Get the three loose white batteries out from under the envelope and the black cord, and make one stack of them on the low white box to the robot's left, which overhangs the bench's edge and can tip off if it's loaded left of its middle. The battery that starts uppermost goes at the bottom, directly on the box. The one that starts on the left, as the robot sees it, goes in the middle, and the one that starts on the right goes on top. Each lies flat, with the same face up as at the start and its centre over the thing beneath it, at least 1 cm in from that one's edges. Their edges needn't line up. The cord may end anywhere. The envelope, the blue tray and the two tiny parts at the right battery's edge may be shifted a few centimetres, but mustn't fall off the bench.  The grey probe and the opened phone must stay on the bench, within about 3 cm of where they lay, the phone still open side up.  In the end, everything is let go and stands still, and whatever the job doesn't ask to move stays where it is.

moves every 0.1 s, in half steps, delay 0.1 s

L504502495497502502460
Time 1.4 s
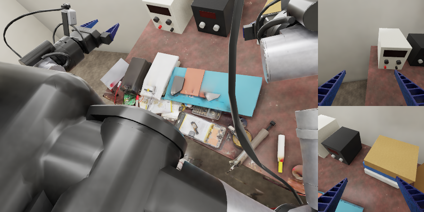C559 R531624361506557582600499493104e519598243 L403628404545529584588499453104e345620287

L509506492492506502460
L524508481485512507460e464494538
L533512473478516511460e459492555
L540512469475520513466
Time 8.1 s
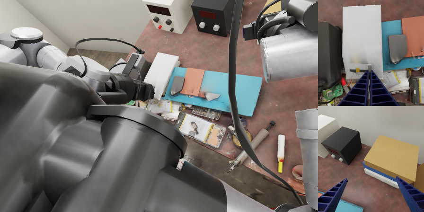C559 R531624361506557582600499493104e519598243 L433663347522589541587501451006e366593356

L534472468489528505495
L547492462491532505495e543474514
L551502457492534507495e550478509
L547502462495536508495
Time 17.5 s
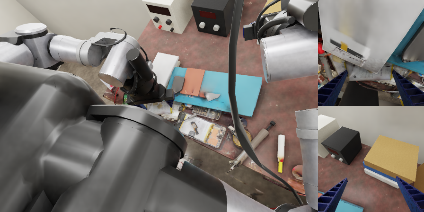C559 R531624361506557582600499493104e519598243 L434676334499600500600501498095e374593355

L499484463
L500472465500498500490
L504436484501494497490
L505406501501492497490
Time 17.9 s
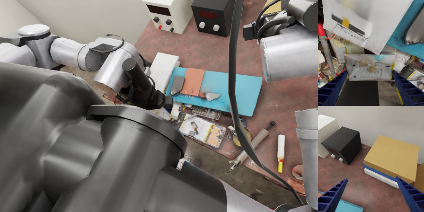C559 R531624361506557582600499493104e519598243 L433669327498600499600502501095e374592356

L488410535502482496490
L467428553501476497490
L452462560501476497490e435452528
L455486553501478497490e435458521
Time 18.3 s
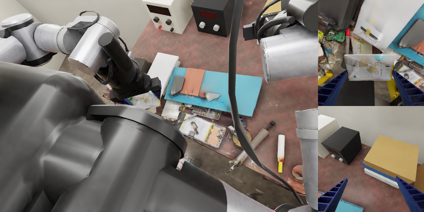C559 R531624361506557582600499493104e519598243 L427655336500600499599500517095e366585360

L451496551500480500490
L455498549500480500490
L453498550500480500490
L453498550500480500490
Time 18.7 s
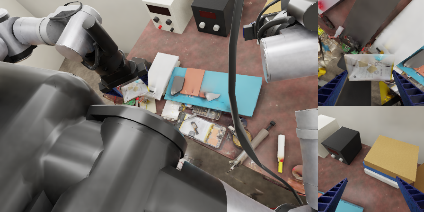C559 R531624361506557582600499493104e519598243 L417655347500600500595500531095e353579362

L453498550500478500490
L454500551500478500490
L452500552500478500490
L452498552500478500490
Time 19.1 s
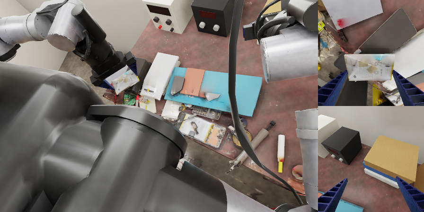C559 R531624361506557582600499493104e519598243 L407655358500600500589500546095e342575360

L452498552500478500490
L452500552500478500490
L452504552500478500490
L454508551500478500490
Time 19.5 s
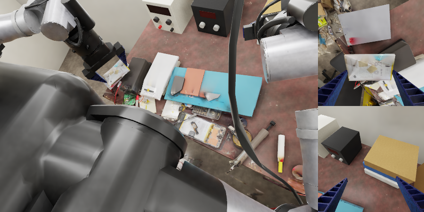C559 R531624361506557582600499493104e519598243 L397655369500600500581500559095e334572358

L458510546500480500490
L476504526500490500490
L488516514500494500490
L492528510e497520490
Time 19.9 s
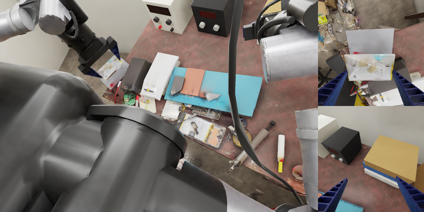C559 R531624361506557582600499493104e519598243 L391657375500600500575500566095e331571356

L489530509500496500490e497522490
L492522507
L495518508499496498490
L497514507
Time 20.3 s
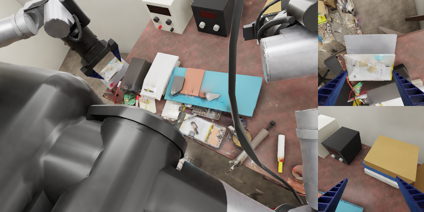C559 R531624361506557582600499493104e519598243 L389663377500600500573500568095e330574355

L499512503
L502514499
L502516499
L500514500
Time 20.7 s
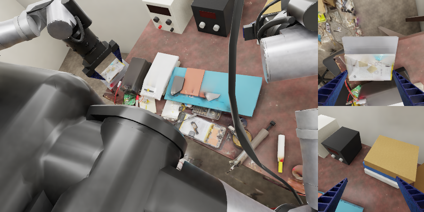C559 R531624361506557582600499493104e519598243 L389666377500600499573500569095e331575354

L500508500
hold
hold
hold
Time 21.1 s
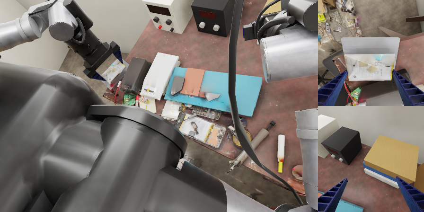C559 R531624361506557582600499493104e519598243 L389667377501600499573500569095e331576354

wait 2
L500510500
L500518500
L499522498
L500518500
L500516500
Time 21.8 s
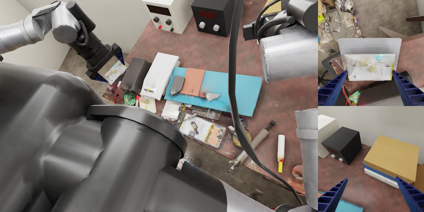C559 R531624361506557582600499493104e519598243 L389670377501600499573500569095e332578354

L498514501
L497512499
L500512500
L502512499
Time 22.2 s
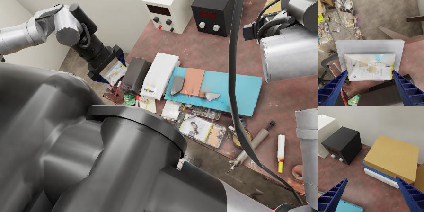C559 R531624361506557582600499493104e519598243 L389673378501600500573500569095e332579354

L499508498
L497504499500500500514
L500502500500500500509
L500500500501500502506
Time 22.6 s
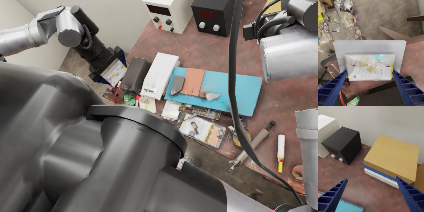C559 R531624361506557582600499493104e519598243 L389674377501600500573500569102e333580354

hold
hold
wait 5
L500488500
L500474500
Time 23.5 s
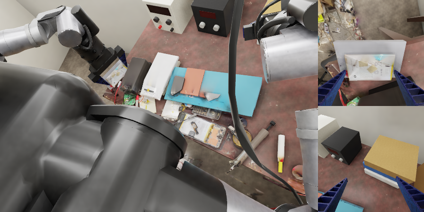C559 R531624361506557582600499493104e519598243 L389674377500600500573500568102e332579354

L501440502
L503414501
L526418477501514497500
L547434446501526497500
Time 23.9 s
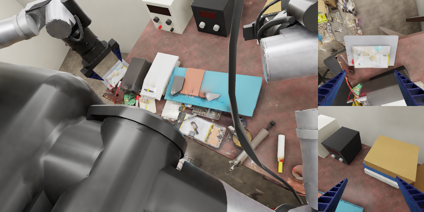C559 R531624361506557582600499493104e519598243 L391659375500600500575500566102e332574355

L550464437500526500471
L549488442500526500471
L545500443500524500483e532530506
L529500464500514500500e520524502
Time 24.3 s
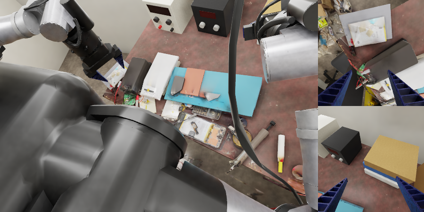C559 R531624361506557582600499493104e519598243 L401655363499600500586500551074e336575358

L531500462499514498500
L538500454500520500500
L545498443499526498500
L528498465500516500500
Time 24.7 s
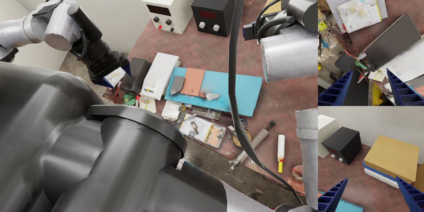C559 R531624361506557582600499493104e519598243 L408655353500600499592500539074e343579359

L528500465500514500500
L538500454500520500500
L545500443500524500500
L529500466500514500500
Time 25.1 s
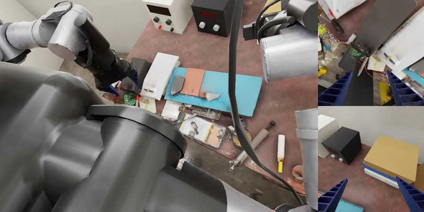C559 R531624361506557582600499493104e519598243 L416655344500600500597500526074e351582360

L525516468500514500500e535498507
L529530464500516500500e543504505
L529530464500516500500
L516534481500508500500
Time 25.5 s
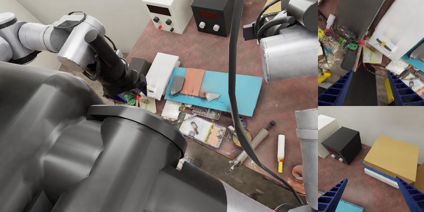C559 R531624361506557582600499493104e519598243 L421659337500600500599500516074e359584361

L505536492
L498534497
L501528497498502501500
L501522497
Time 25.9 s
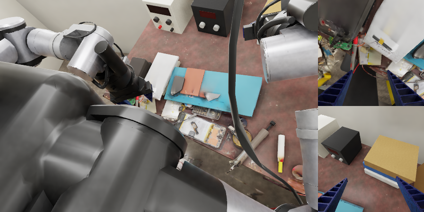C559 R531624361506557582600499493104e519598243 L422665336500600499599500513074e361587359

L499516498
L499514498
L500514500
L500516500
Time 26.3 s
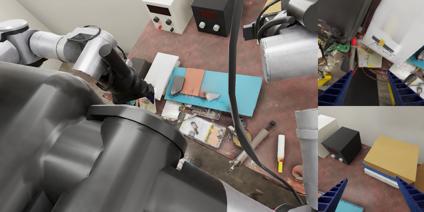C559 R531624361506557582600499493104e519598243 L423668336500600499599500513074e361588358

L500516500
L499514498
L500508500
hold
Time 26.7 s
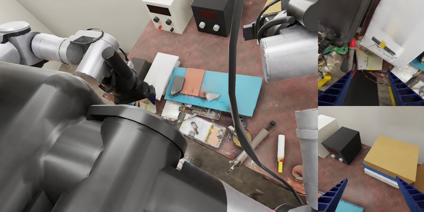C559 R531624361506557582600499493104e519598243 L423671336500600499599500513074e361589358

hold
hold
L500506500
L500510500
L500512500
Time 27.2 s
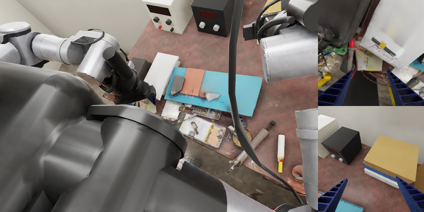C559 R531624361506557582600499493104e519598243 L423672336500600499599500513074e361590358

L500514500
L500512500
L500512500
L500514500500498500500
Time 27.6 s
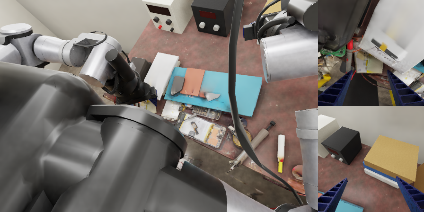C559 R531624361506557582600499493104e519598243 L423674336500600499599500513074e362591357

L500510500
L500510500
L500512500
L497512499
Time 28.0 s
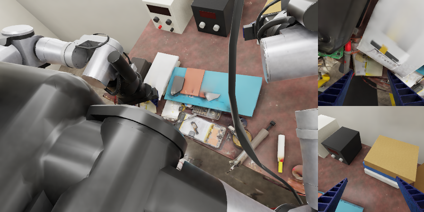C559 R531624361506557582600499493104e519598243 L423676336500600499599500514074e362592357

L498510501
L498506501
hold
L500502500500500500477
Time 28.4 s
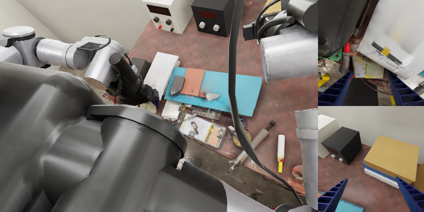C559 R531624361506557582600499493104e519598243 L423677336500600499599500514074e362592356

L500502500500500500477
L500500500500500500488
L500500500500500500488
L500500500500500500488
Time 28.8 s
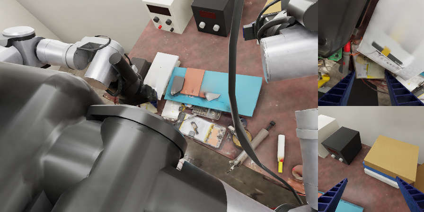C559 R531624361506557582600499493104e519598243 L423677336500600499599500514063e362592356

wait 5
L502498499500502500490
L503498498497504499490
L503496498496506500490
L504494500495506499490
L507494500496504498490
